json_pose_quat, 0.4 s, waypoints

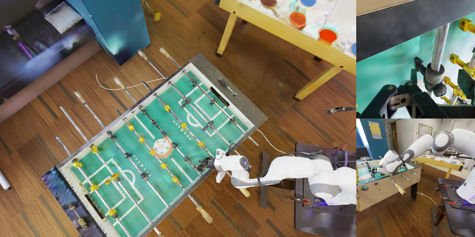R 913 -30 108, 68 13 -73, 52 62 59, 58. Camera 1045 -2 1396, 4 -25 -97, -99 -16 0
{"arm": {"position": [0.913, -0.030, 0.108], "rotation": [0.304, 0.380, 0.848, 0.211], "gripper": 0.058}}

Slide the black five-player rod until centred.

{"arm": {"position": [0.936, -0.014, 0.079], "rotation": [0.310, 0.377, 0.847, 0.212]}}
